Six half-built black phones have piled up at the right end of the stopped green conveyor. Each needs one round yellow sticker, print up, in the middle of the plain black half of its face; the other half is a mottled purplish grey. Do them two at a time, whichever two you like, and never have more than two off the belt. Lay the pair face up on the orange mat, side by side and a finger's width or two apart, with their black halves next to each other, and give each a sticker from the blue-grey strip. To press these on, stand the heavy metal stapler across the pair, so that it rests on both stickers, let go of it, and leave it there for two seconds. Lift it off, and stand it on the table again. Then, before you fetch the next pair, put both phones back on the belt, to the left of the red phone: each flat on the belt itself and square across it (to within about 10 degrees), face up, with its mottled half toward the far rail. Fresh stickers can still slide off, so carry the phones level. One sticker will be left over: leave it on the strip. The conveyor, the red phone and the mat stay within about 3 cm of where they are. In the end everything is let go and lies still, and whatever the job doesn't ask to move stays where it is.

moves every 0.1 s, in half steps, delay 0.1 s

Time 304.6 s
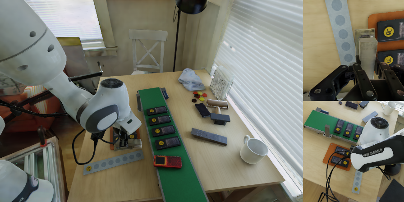C543 R468655338497600499493501600029e420497295

R539484421503506498490
R539488419503506498490
R538492417503504498490
R537496423500504497490
R534506428500504497490
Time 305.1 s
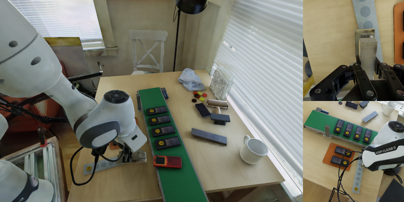C543 R474655322497600499499501600029e419497291

R532514439502504496490
R529522449502502496490
R526524461
R521528472503500500490
R521526482503502500490
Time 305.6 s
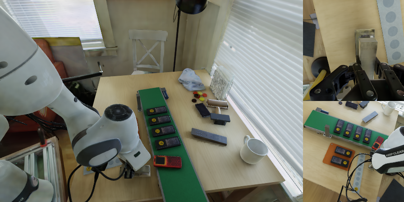C543 R477658311498600499503501600029e422498287

R523524488
R526520491
R525520494502502499490
R524514499
R519514506
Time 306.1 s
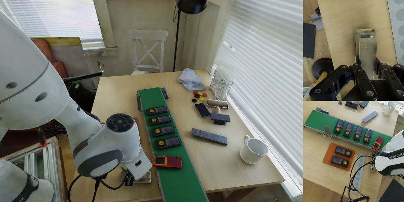C543 R477662308498600500505500600029e426500285

R514516509
R513516510
R513512510
R516508508
R519504509
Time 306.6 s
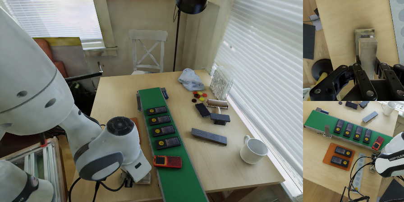C543 R477664308497600500505500600029e429501285

R520502507
R519500506
R518500507
R515502506
R511502504
